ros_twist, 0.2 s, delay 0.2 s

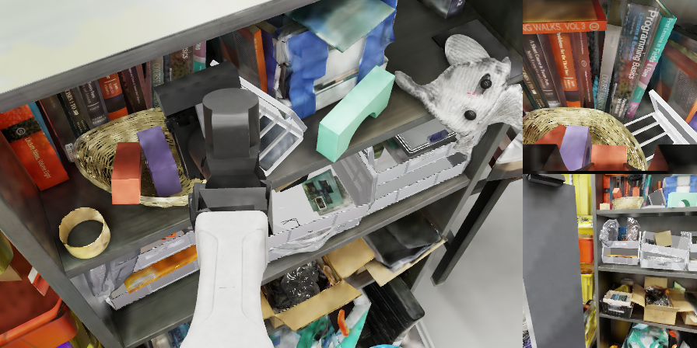R 583 140 500, 78 49 -40, 53 -85 1, 27. Camera 146 0 1134, 53 6 -85, 11 -99 0

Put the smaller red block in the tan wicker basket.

twist: {linear: {x: -0.009, y: 0.000, z: -0.041}, angular: {x: 0.02, y: 0.06, z: -0.01}}
gripper: {position: 0.047}
